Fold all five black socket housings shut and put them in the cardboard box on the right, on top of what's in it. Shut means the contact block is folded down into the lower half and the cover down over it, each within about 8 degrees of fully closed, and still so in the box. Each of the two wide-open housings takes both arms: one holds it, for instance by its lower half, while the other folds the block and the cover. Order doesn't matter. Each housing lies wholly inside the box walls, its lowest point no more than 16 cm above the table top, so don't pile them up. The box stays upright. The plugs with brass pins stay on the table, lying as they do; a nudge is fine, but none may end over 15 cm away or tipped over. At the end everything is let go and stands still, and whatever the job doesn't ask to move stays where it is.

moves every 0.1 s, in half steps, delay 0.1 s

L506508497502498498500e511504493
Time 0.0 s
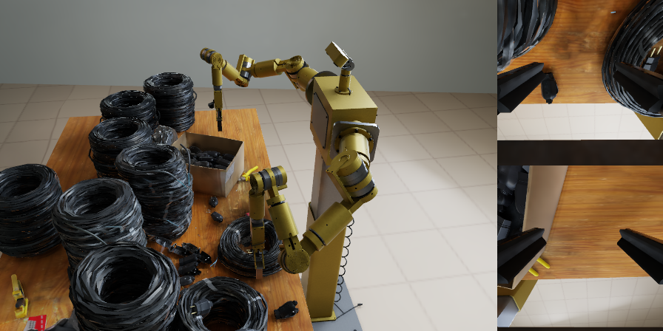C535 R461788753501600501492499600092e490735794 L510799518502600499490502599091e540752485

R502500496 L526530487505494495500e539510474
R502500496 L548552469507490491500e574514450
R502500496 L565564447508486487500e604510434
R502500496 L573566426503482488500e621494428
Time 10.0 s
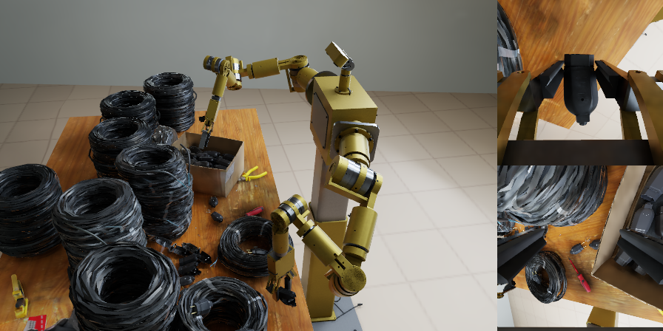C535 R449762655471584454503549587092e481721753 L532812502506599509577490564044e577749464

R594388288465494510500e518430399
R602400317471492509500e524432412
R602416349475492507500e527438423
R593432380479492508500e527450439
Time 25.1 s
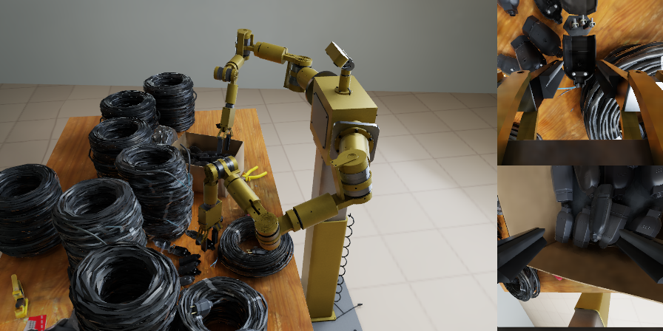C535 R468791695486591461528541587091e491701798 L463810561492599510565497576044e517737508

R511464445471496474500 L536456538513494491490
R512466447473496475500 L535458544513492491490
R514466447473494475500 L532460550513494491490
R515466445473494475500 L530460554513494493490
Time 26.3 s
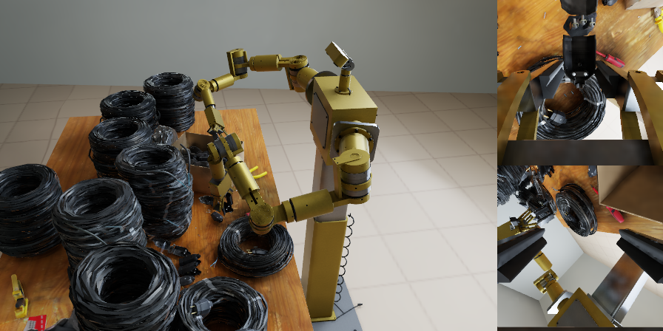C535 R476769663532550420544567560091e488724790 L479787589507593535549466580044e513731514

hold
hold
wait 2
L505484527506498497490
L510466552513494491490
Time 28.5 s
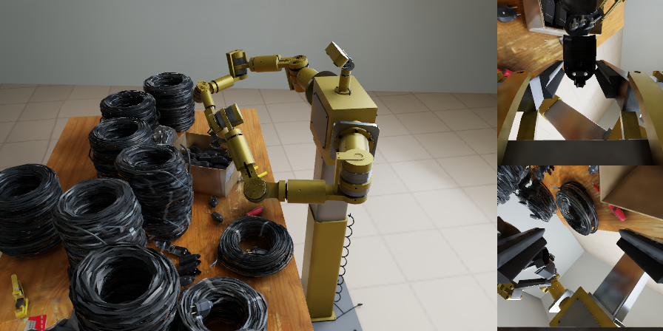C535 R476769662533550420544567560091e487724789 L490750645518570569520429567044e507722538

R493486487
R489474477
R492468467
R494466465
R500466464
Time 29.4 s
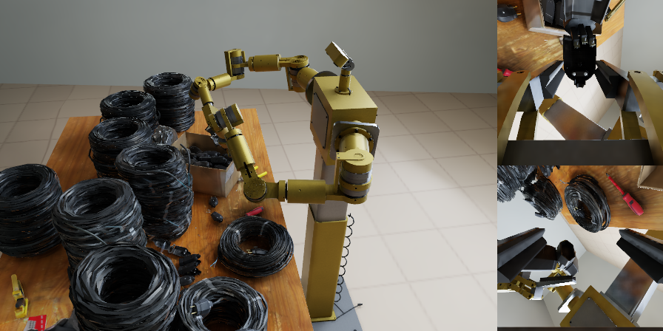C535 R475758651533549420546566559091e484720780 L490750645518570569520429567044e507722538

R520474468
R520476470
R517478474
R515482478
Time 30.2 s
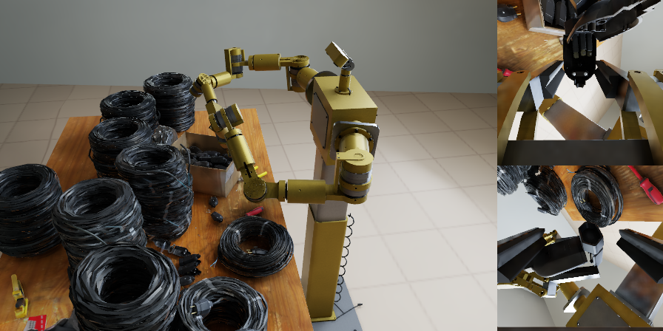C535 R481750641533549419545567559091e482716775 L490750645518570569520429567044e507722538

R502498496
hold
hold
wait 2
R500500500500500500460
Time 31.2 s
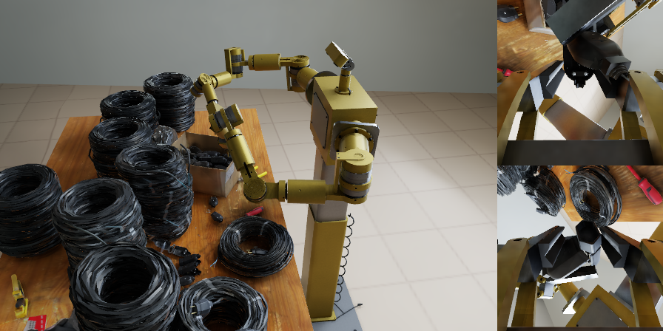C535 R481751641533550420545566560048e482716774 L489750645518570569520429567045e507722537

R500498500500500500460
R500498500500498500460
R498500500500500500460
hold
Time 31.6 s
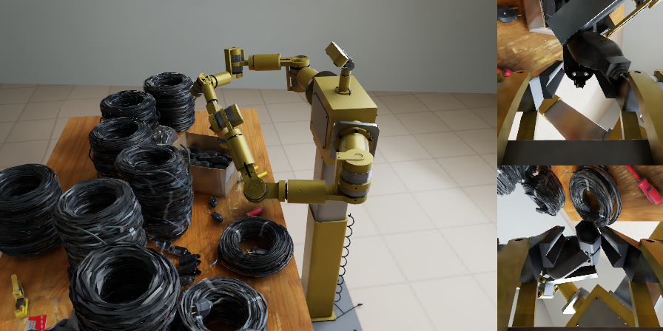C535 R481751641533550420545566560047e482716774 L489750645518570569521429567045e507722537

hold
hold
L500500502500498500540
L500500502500498500540
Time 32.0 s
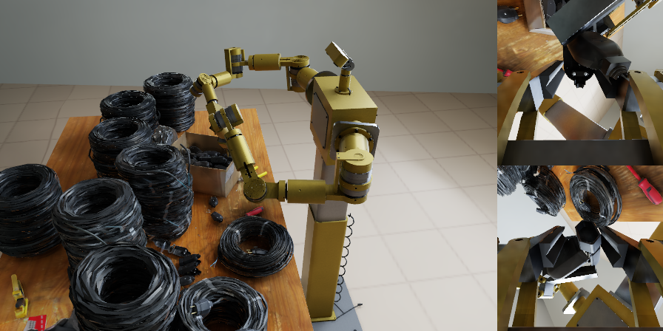C535 R481751641533550420545566560045e482716774 L489749645518570569520429567048e507722537

R500500500500500500460 L502500500500500500539
R502500500500498500463 L500500500500500500520
R502502500500498500465 L500500500500500500508
R502500500500500500465
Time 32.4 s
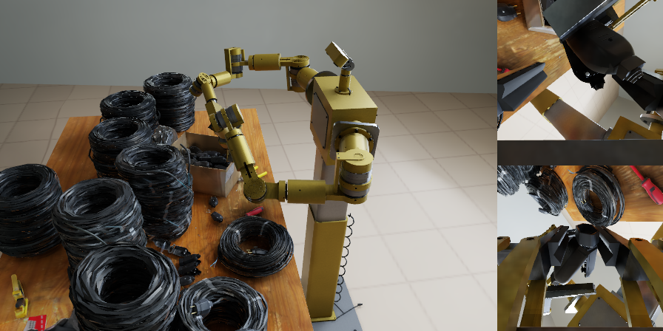C535 R480750640533549419545567559032e482716774 L490750645518570569520429567089e507722538

R500500500500500500473
R500500500500500500473
R500500500500500500473
hold
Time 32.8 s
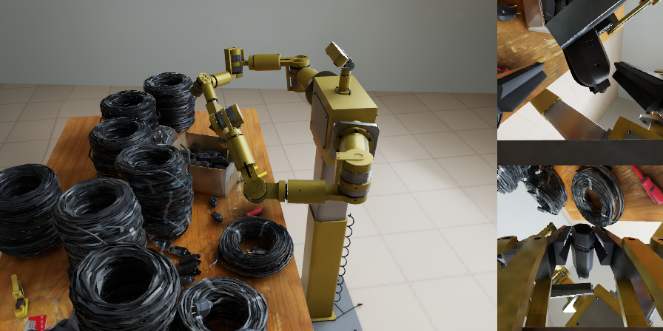C535 R481750640533549420544567559029e482716774 L490750645518570569520429567089e507722538

hold
R475532525509502507490e501492508
R410610600533504528490e505470527
R339672703559504545490e511446546
R386604648539504529490e508462533
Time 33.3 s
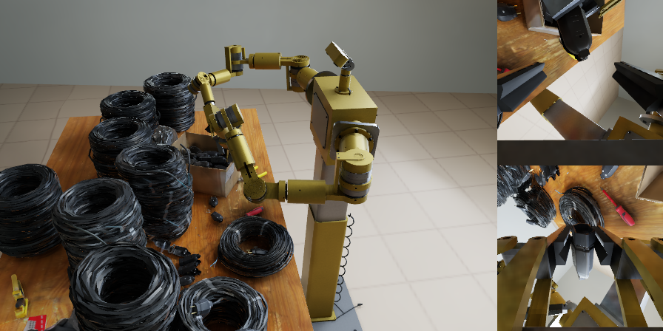C535 R470766655525566430536561571029e483712777 L490750645518570569520429567089e507722538

R383586686544508523490e512460538
R371602761559506527490e517452544
R393564725548508520490e515460540
R457516594519506506490e508484517
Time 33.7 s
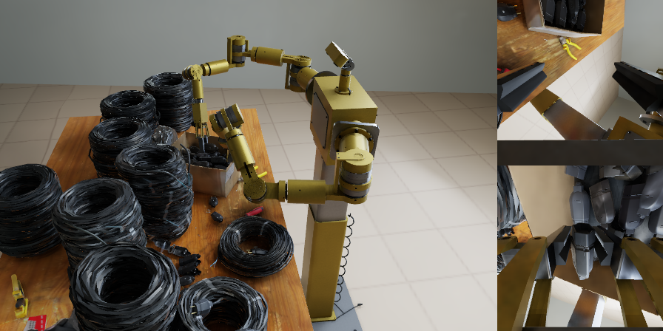C535 R444788700508591459529538588029e485704784 L490750645518570569520429567089e507722538

R492500517
hold
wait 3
L484520486496496502500e501504492
L440574443481482510500e504510470
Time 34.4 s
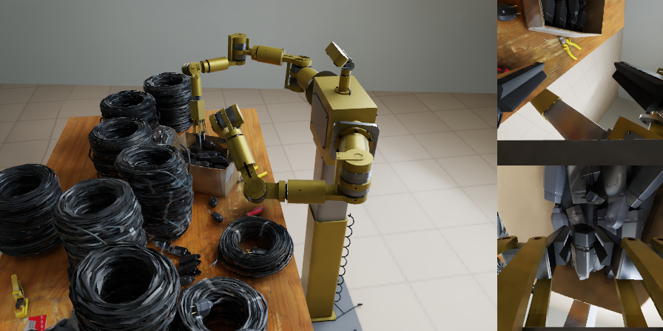C535 R441789707506593463530534589029e486702786 L489750645518571569520429568089e507723536

L391636380462468518500e507518442
L367678315447458522500e514526419
L367694263439454523500e521530406
L428616346464474514500e515520439
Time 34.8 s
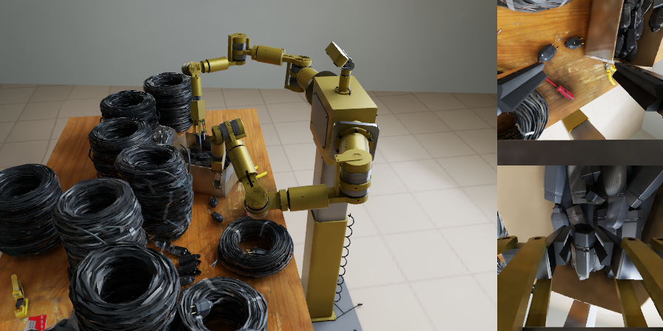C535 R441789707506593463530534589029e486702786 L467779617492589546508455589089e509726526

L447606337464478514500e521520438
L440632275449474520500e529524423
L460634256446476516500e536524416
L486596309460482511500e532518435
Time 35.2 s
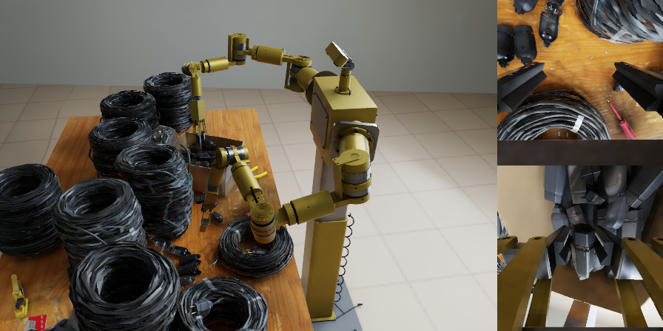C535 R441789707506593463530534589029e486702786 L453804576474596512495486599089e514730512

L498556383475490507500e523512458
L504524450490498501500e510504481
L501506490
hold
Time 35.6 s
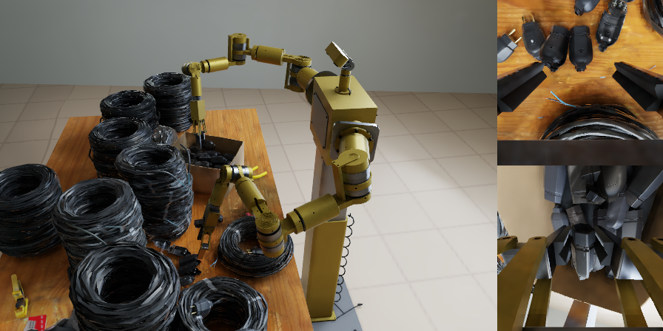C535 R441789707506593463530534589029e486702786 L452815556470595496489501599089e518733504

hold
hold
R498506500 L500506502500498500464
R496510500 L500514504500498500464
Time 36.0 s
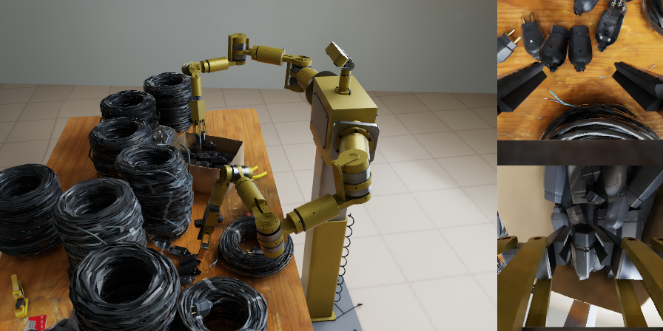C535 R441789707506593463530534589029e486702786 L452815556470595496489501599085e518733504

R496512502 L499518506500498500473
R496512502 L499520506500498500492
R496514500 L499520508
R498512500 L499518506
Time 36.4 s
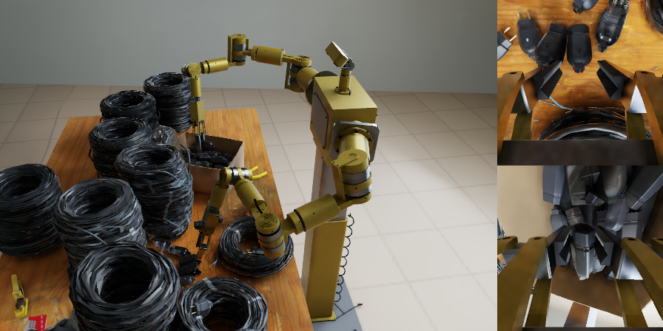C535 R440791707506593463530534589029e486703786 L451818557469595496488500599051e518734505

R498512502 L500518504
R496512502 L500520502
R496514500 L500520500
R496514500 L500520498
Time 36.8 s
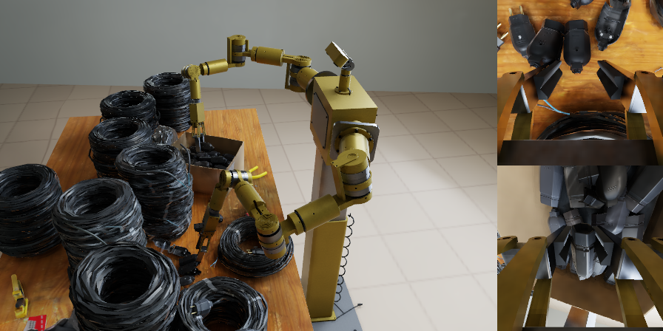C535 R440793708506593463530534589029e485704785 L451821557469595496488500599051e518736505

R496512502 L500520500
R496512502 L498520500
R496514500 L498520500
R498510500 L500514500
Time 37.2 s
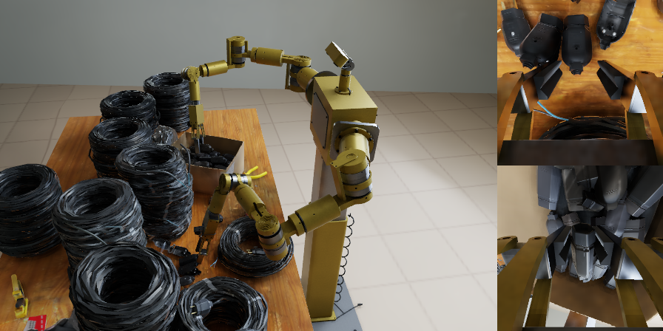C535 R439796708506593463530534589029e485706785 L451825557469595496487500599051e518738506

R500508500 L500512500
R498508500 L498514500
R498510502 L496516500
R498510502 L496514500
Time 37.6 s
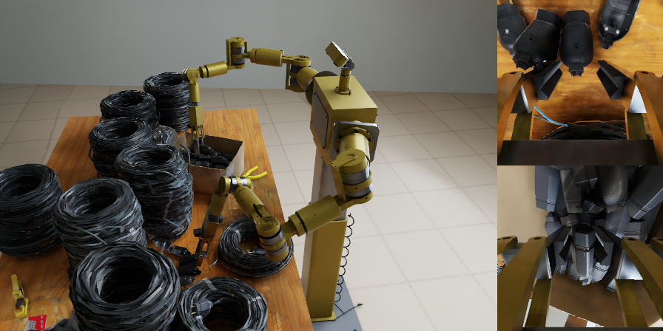C535 R438797708506593463530534589029e485706784 L450828557469595496487500599051e519739506

R498508500 L498512500
R498508500 L496508500
R498508500 L494504501
R498506500 L492502501
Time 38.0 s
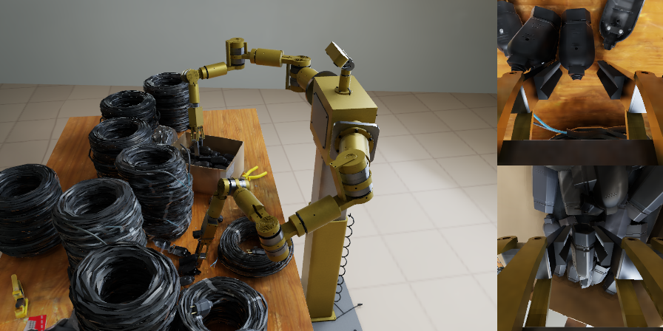C535 R438799708506593463530534589029e485707784 L449830557469595496487500599051e519739507

R498506500 L492502501
R498506502 L492502501
R498504502 L494502503
R500504500 L496502502
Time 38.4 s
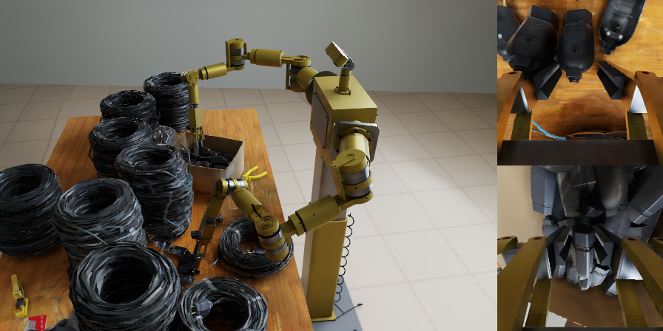C535 R437800708506593463530534589029e484708784 L447830557469595496487501599052e518739508

L496500500
R500504500 L496500502
R498504502 L496500502
R498504502 L496500502
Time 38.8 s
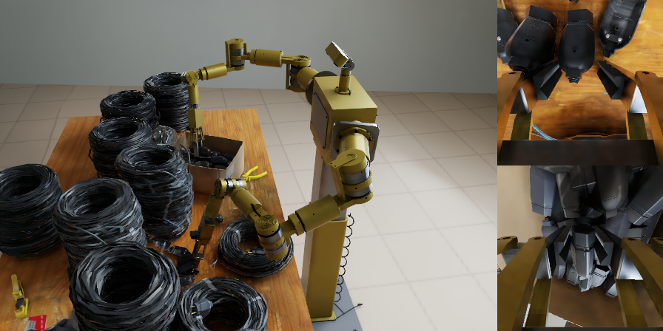C535 R437800708506593463530534589029e484708783 L446830557469595495487501599052e518739508

L496500500
R500504500 L496502500
R498504500 L494502501
R498504500 L496500502
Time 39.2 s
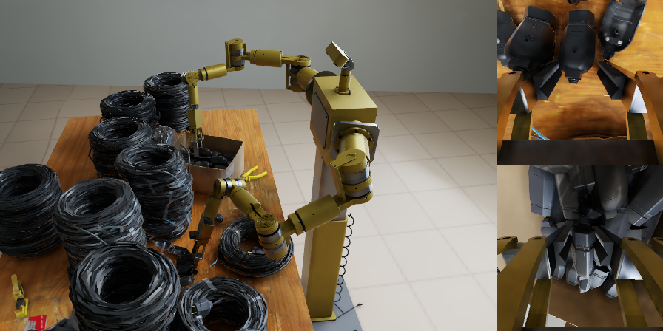C535 R437801708506593463530534589029e484708783 L445831557469595495487501599052e518739509

R500504500 L496500502
R500504500 L496500500
R500504500 L496500502
hold
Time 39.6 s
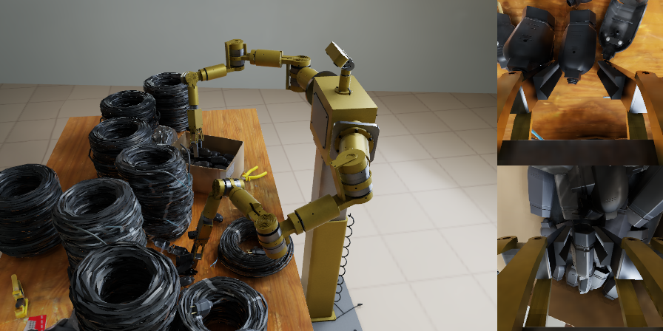C535 R437802708506593463530534589029e484709783 L445831557470595495487501599052e517739509

hold
hold
hold
L500500498500498500508
L500500498500498500508
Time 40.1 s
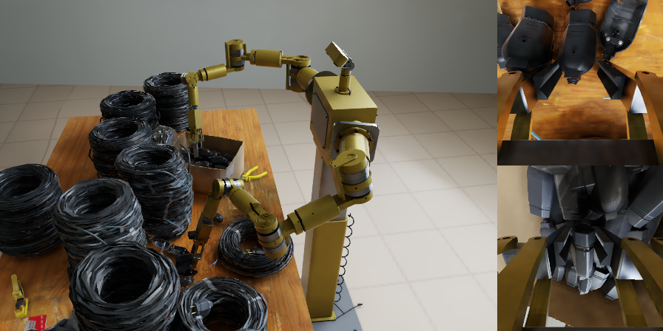C535 R437802708506593463530534589029e484709783 L445831557470595495487501599053e517739510

L498500500500500498506
L496500500500502496500
L494500499501502494500
L496500500
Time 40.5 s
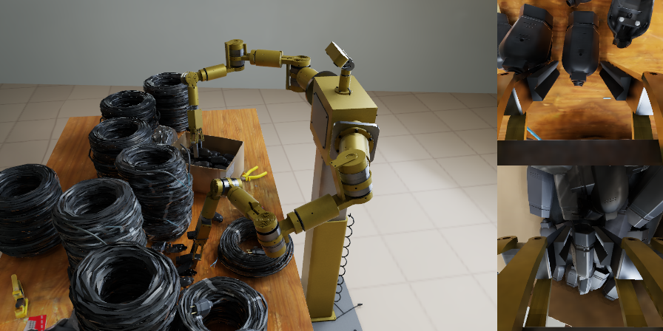C535 R437802708506593463530534589029e484709783 L444831557472596496488501599059e517738511

L496498502
L496500500500500498500
L496500500500502496500
L494500499
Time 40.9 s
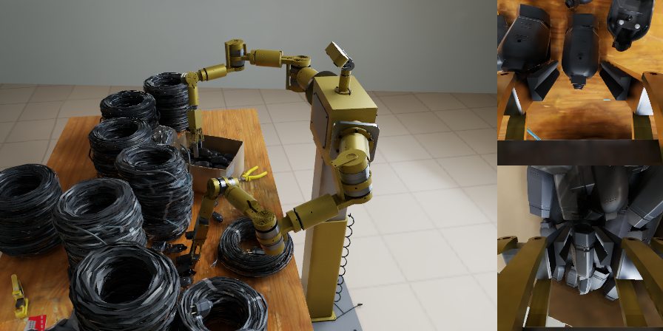C535 R437802708506593463530534589029e484709783 L444831557474596496489501599059e516737512

L494500501500500496500
L496502500
L496500502
hold
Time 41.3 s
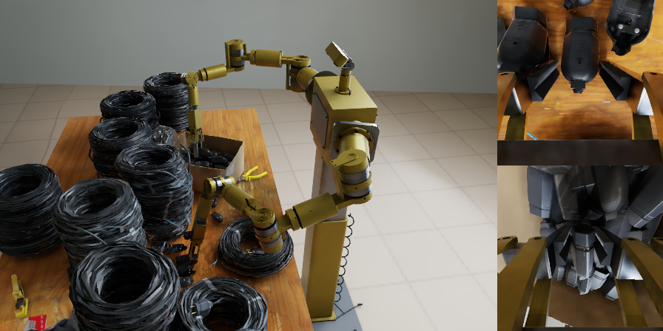C535 R437802708506593463530534589029e484709783 L443831557475597496489501599059e515737514

hold
hold
hold
R500500500500500500540 L498500500500500498471
R500500500500498500540 L498498500500502498471
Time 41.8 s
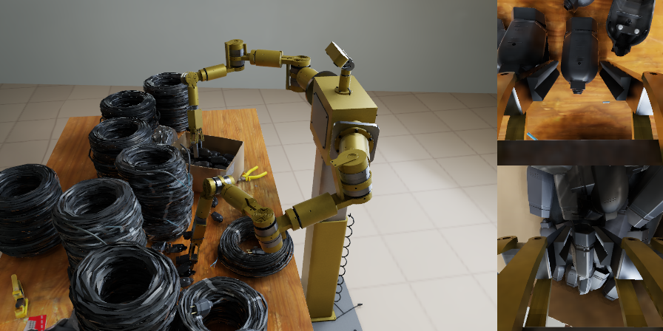C535 R437802708506593463530534589030e484709783 L442831557476597496489501599054e515737514

R498498500500500500540 L500498500500500500480
R500498500500500500539 L500500500500500500484
R500476504498500500524 L504474500500500500484
R499454506496500500514 L506446499500500500484
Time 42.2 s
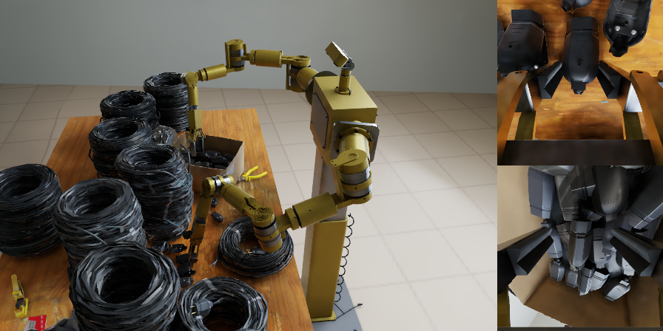C535 R437802708506593463530534589083e484709783 L443830558476597496490501599047e514736514

R515442476490498497500 L514424522508504499490
R534438448485498494500 L522414539514508498490
R544440435483498494500 L531422560519510496490
R548442431481496492500 L538434573519510496490
